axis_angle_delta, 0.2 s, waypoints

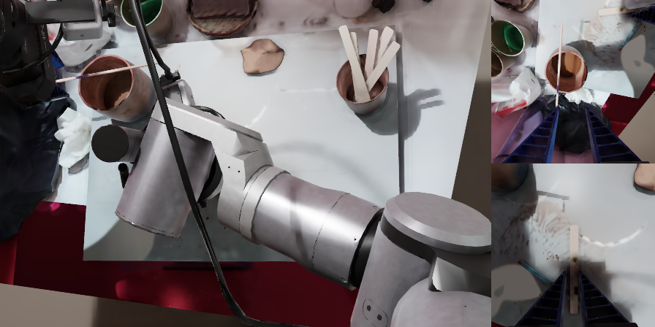R 286 55 19, 23 17 -96, 36 -93 -8, 20. L 371 221 162, 0 0 -100, -97 -26 0, 40. Camera 136 -204 859, 17 25 -95, 4 -97 -25

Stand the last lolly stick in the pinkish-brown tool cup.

right position: 0.2 -0.2 -0.5; rotation: -0.56 -0.63 0.54 0.8; gripper: 2.1
left position: 0.0 0.0 0.0; rotation: 0.72 0.33 -0.61 0.1; gripper: 4.0
